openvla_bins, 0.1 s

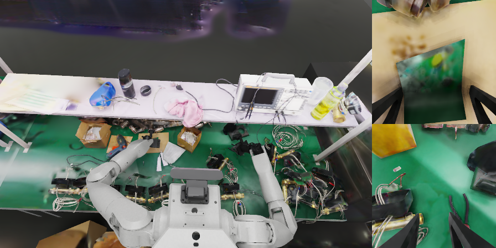R 352 166 1501, -49 1 87, 76 -50 43, 40. L -265 160 1656, 4 20 98, 100 6 -5, 89. Camera 1502, 3 -54 -84

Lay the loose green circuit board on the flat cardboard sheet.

119 129 124 127 132 130 142 130 123 120 133 127 135 255
